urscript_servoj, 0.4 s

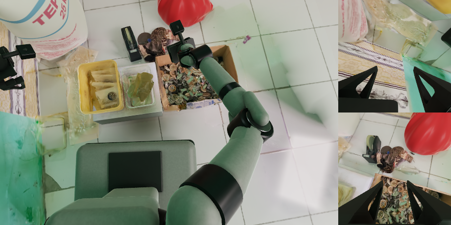R joints -44 36 -54 -74 61 31 0, 576 -183 192, 55 27 -79, 40 -92 -4, 55. L joints -87 50 -100 -70 31 34 -57, 436 388 303, -6 9 -99, -87 -49 1, 89. Camera 154 -117 985, 18 -3 -98, -5 -100 2
servoj([-0.7696, 0.6300, -0.9421, -1.2891, 1.0664, 0.5432, -0.0059]) # right
rq_move(99) # right
servoj([-1.5182, 0.8724, -1.7426, -1.2302, 0.5435, 0.5902, -0.9891]) # left
rq_move(3) # left

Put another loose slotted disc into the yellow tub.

servoj([-0.6408, 0.7337, -0.8554, -1.2525, 1.1340, 0.4745, 0.1266]) # right
rq_move(97) # right
rq_move(0) # left
